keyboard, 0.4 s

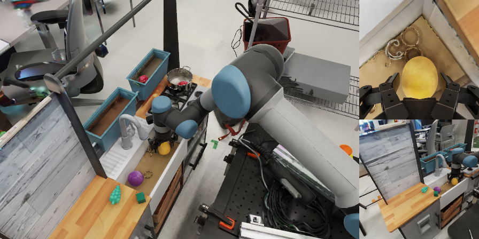R -72 1034 693, -1 100 -2, 90 2 44, 65. Camera 975, 0 77 64, 100 0 0

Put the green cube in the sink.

> r15
